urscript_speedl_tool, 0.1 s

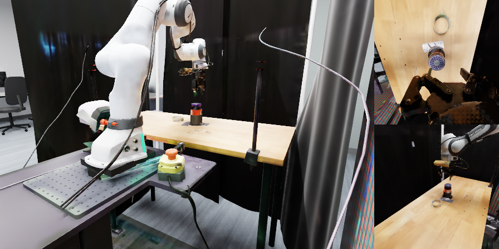R 78 153 1413, 1 100 -1, 50 0 86, 83. Camera 339, 0 24 97, 100 0 0

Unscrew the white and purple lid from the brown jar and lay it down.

speedl(in_tool([0.008, -0.001, 0.051, 0.00, 0.00, 0.00]), a=5)
rq_move(1)
